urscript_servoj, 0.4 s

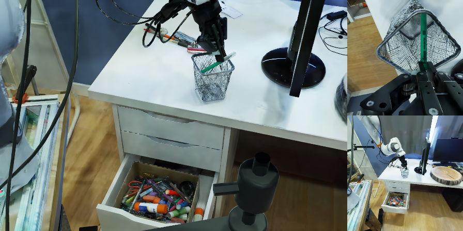R joints 76 34 -39 -126 -4 159 85, 505 301 130, 32 -23 -92, 59 80 1, 10. Camera 280 -536 708, 9 73 -68, 99 -12 0
servoj([1.3279, 0.6005, -0.6815, -2.1930, -0.0783, 2.7709, 1.4835])
rq_move(226)

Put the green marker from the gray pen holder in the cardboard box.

servoj([1.3461, 0.1488, -0.7635, -2.4024, -0.0658, 2.5716, 1.2522])
rq_move(255)
